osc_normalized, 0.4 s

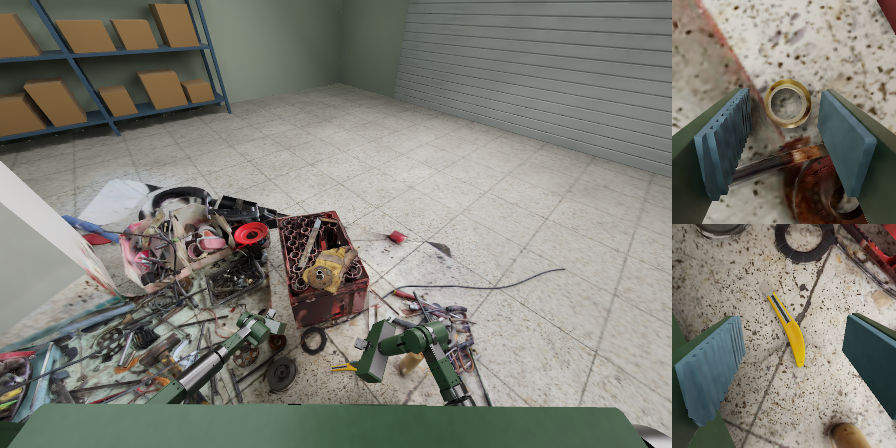R 392 -80 193, 18 38 -91, 91 -42 0, 60. L 557 254 23, 35 -10 -93, -27 -96 0, 40. Base. Camera 139 -1 1007, 73 0 -68, 0 -100 1

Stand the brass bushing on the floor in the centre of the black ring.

[0.000, 0.000, 0.000, 0.000, 0.000, 0.000, -0.39, 0.003, 0.002, -0.032, 0.000, 0.000, 0.000, 1.00, 0.000, 0.000, 0.000]
